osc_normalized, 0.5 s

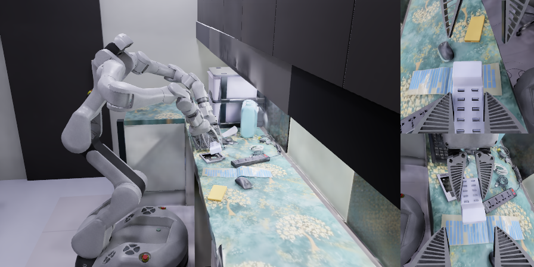R 465 -66 182, 30 51 -81, 94 1 35, 84. L 488 40 131, 32 -47 -82, -94 -11 -31, 59. Camera 618 -1758 854, -11 93 -34, 99 12 0

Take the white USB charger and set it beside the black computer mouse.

[0.000, 0.000, 0.000, 0.000, 0.000, 0.000, -0.39, -0.037, -0.089, 0.008, 0.008, -0.020, -0.085, 0.28]
